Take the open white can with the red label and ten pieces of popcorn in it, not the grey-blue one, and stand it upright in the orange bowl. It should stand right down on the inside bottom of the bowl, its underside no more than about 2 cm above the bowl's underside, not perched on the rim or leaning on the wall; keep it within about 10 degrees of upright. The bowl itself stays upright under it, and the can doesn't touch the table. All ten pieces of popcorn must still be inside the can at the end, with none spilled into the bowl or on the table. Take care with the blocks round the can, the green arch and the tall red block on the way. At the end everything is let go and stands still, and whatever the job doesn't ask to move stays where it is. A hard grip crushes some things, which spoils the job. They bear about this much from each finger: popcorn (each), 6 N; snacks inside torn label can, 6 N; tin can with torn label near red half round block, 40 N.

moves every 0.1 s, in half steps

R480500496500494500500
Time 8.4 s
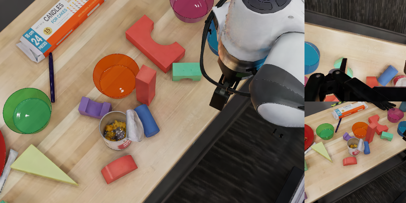C571 R538713330502600499451500413088e641628274

R460500494500486500500
R410504487500476500500
R365508482500470500500
R327518476500464500500
R305528475498462499500
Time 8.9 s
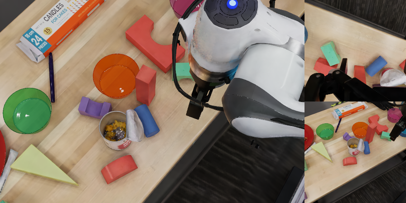C571 R522714326500600502465502407088e630625279

R294542474497460497500
R292552476495460496500
R297568479495460496500
R303582481495460496500
R335594487497462497500
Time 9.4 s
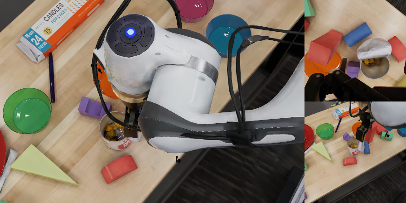C571 R491723320500600501486501401088e603625290

R362600493499466497500
R406586500500474500500
R440568505500480500500
R467536506500486500500
R479510506502490501500
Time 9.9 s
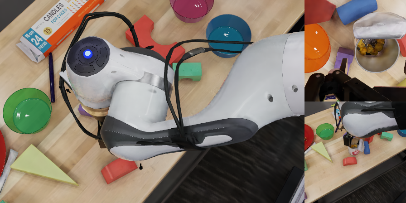C571 R475741319501600499501499400088e583632296

R486496506502494501500
R490490505
R492492504
R495496503
R495498503
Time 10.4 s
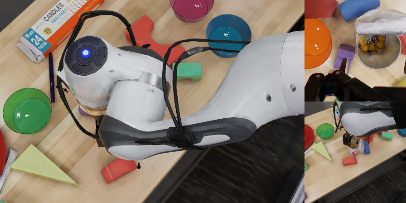C571 R473740319500600500502500400088e583632296

hold
hold
hold
hold
hold
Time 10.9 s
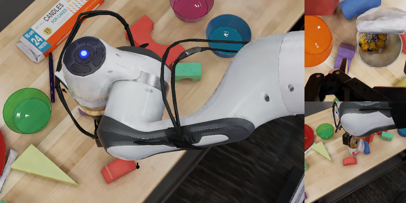C571 R473740319500600500503500400088e582633296

hold
hold
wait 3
R508500496
R513502491
R520504489
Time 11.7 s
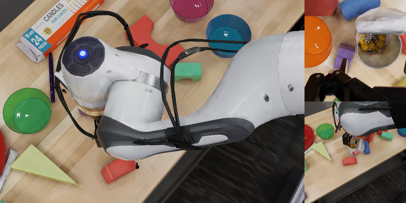C571 R473740319501600500503500400088e582633296

R524506489
R527508487
R528506490
R524516491
R521524494
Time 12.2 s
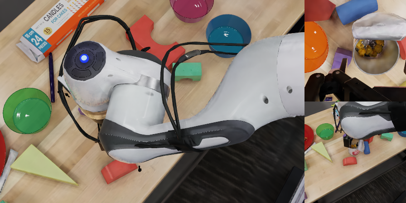C571 R475743318503600499504499400088e582633296

R516536495
R511546497503502505500
R507550498503502505500
R504552499503502505500
R503546499501502504500
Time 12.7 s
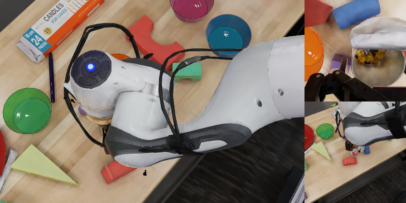C571 R476749317502600499504499400088e581633297

R503538499501504504500
R503524499503504505474
R504512499503504505474
R504502499503504505477
R504498499503504505487
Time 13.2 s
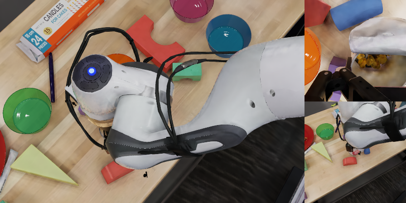C571 R477753317503600499505499400074e579634297

R504496499503504505488
R504494499503504505488
R504490499503504505490
R504484499503504505490
R504466499503486505490
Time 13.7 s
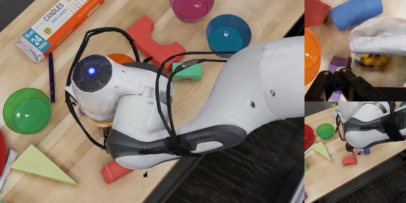C571 R476753317503600499505499400074e579634297

R504448499500470506490
R503424503501448504490
R505408506499434504490
R499408510499420502490
R493416515499412502490
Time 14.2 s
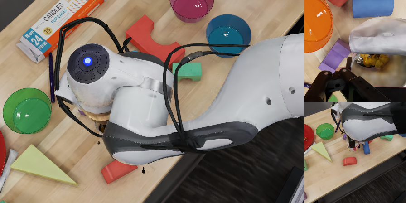C571 R475743318501600500536500407074e583632296

R482434526499404502490
R470448535497398501490
R465462552497394501490
R460474563498392499490
R465488573500392500490
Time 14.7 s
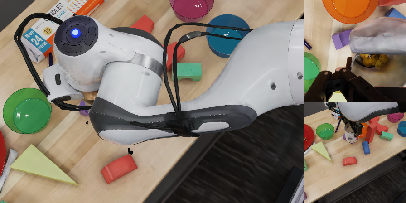C571 R471732325500600500586500449074e583632298

R474496578500392500490
R489502576498394499490
R502504574497396501490
R508506561497404501490
R514506550497410501490
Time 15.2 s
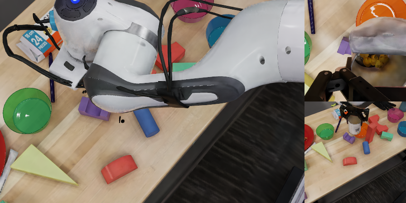C571 R471732340501600500598499520074e580635303

R511504533499422502490
R506504521499430502490
R503502509499454502490
R499502502499474502490
R498502499499488502490
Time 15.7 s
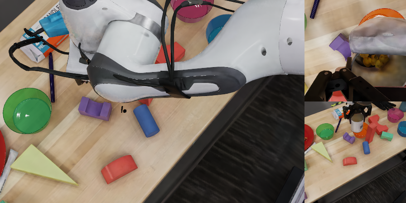C571 R472732344501600500586499551074e581635305

R499502497499494502490
hold
hold
hold
hold
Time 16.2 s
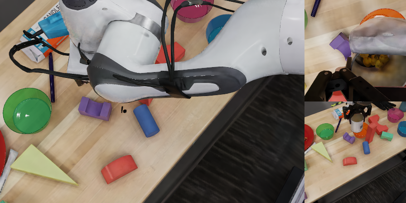C571 R472732344501600500585499553074e581635305

hold
hold
hold
R503504509
R508506521
R515516540
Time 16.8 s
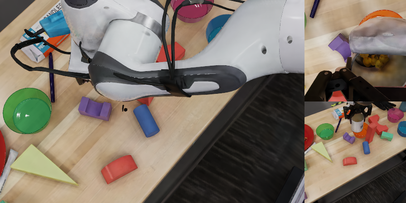C571 R472733345501600500585499553074e581635305

R521524555
R519548548
R513570533
R507580517
R503582505
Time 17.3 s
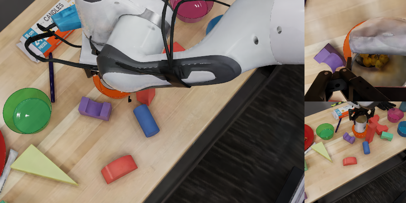C571 R475743352500600499585500553074e580637309

R501568503
R501554504
R500536506
R502524507
R502514507
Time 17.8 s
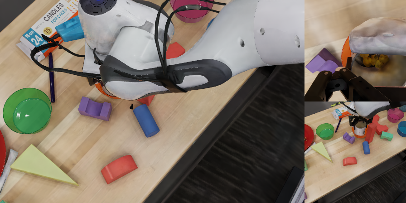C571 R475752352500600499585501553074e577639311

R502508507
R502506507503502499514
R502506507503502499514
R505504506503502499514
R505502506503502499505
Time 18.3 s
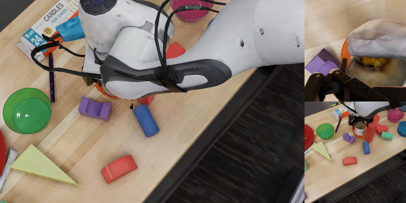C571 R475753352500600499585501553088e577639311

R503490503
R504480501
R504446501
R504414501
R504384499
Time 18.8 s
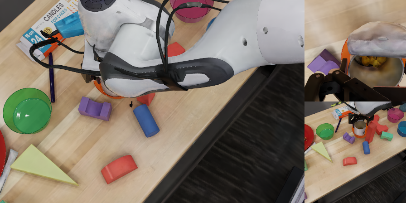C571 R475750353499600499585501553088e577639311

R508366496
R509382492
R508404488
R507442485
R507468485
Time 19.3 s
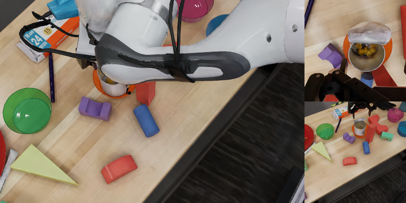C571 R475731354499600502585499553088e582635307

R504484487
R504488487
R504488487
R504488487
R501488490
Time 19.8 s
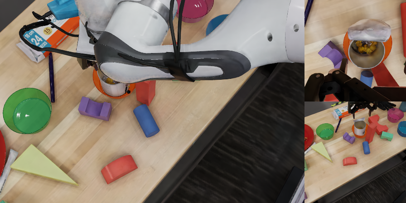C571 R476730353500600500585500553088e583635307

R500490494
R499494496
R501498496
hold
hold
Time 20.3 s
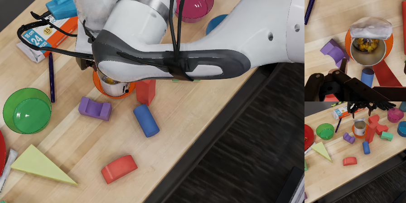C571 R475729353501600499585500553088e582635307

hold
hold
hold
hold
hold
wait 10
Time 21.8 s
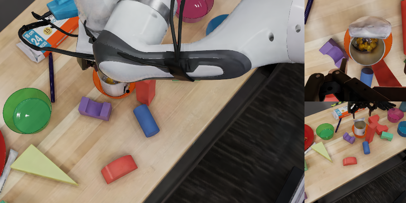C571 R476729353501600499585500553088e583635306

hold
hold
hold
hold
hold
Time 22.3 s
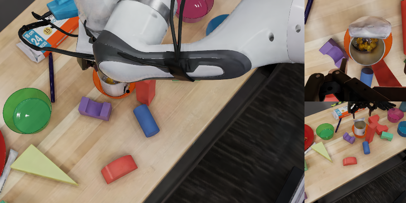C571 R476729353501600500585500553088e583635306

done
